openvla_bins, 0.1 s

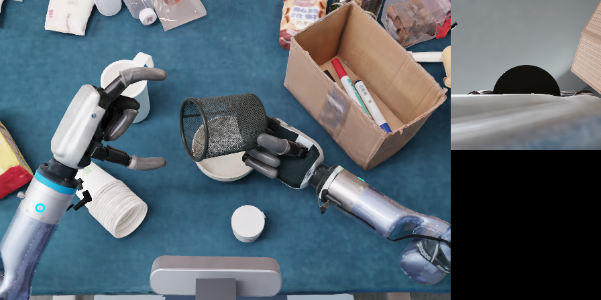R 34 -38 753, -55 -49 -68, -45 -52 73, 82, tips -18 80 132, -30 151 144, -34 76 91, -46 75 79, -60 76 58. L -88 -39 685, 100 2 6, 4 -97 -26, 103, tips 7 69 136, 16 163 136, 25 79 87, 42 76 78, 55 79 64. Camera 859, 1 -42 -91

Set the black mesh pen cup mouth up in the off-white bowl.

126 126 127 125 125 128 91 128 128 128 128 128 128 128 128 128 128 128 128 128 128 128 130 128 128 128 128 128 255 128 128 128 128 128 128 128 128 128 128 128 128 128 128 128
